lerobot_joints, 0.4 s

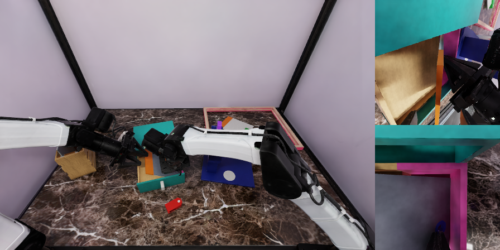R joints 67 144 124 -56 21 47, 298 55 39, 42 5 -91, 22 -97 5, 0. L joints -20 89 50 -21 44 -44, 277 172 112, 8 -77 -63, 17 -62 77, 45. Camera -89 1 581, 76 1 -65, 0 -100 -1
{"right_j1.pos": 67.2, "right_j2.pos": 143.8, "right_j3.pos": 124.2, "right_j4.pos": -56.3, "right_j5.pos": 20.8, "right_j6.pos": 46.6, "right_grip.pos": 0, "left_j1.pos": -20.4, "left_j2.pos": 89.3, "left_j3.pos": 49.7, "left_j4.pos": -21.2, "left_j5.pos": 43.6, "left_j6.pos": -43.9, "left_grip.pos": 50}

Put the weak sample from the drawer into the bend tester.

{"right_j1.pos": 67.4, "right_j2.pos": 143.5, "right_j3.pos": 124.2, "right_j4.pos": -54.7, "right_j5.pos": 19.8, "right_j6.pos": 46.5, "right_grip.pos": 0, "left_j1.pos": -21.9, "left_j2.pos": 88.4, "left_j3.pos": 46.5, "left_j4.pos": -14.3, "left_j5.pos": 42.1, "left_j6.pos": -47.6, "left_grip.pos": 51}
